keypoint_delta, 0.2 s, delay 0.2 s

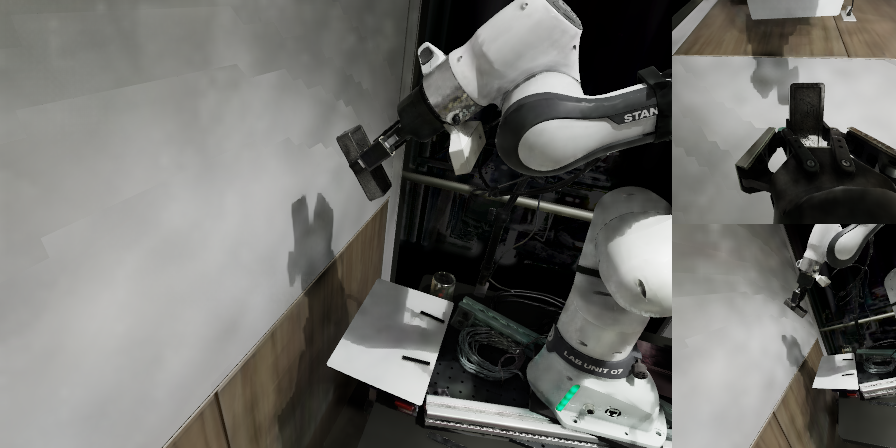R 48 268 630, -62 70 34, -46 2 -89, 51. Camera 717, 0 54 84, 100 0 0

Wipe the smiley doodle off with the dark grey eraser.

R507536498525541440562538510
